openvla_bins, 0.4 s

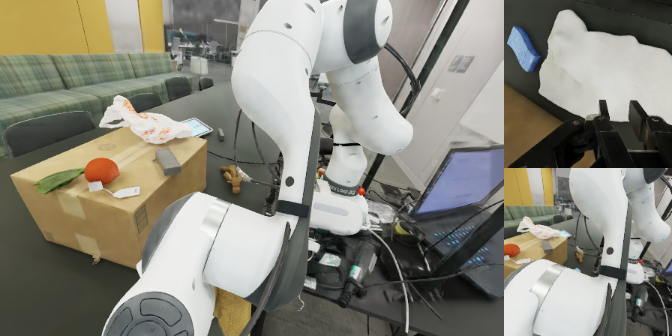R -119 263 465, -12 39 91, -7 92 -40, 23. Camera 654, 16 -83 -53

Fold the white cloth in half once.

118 164 128 139 125 127 72
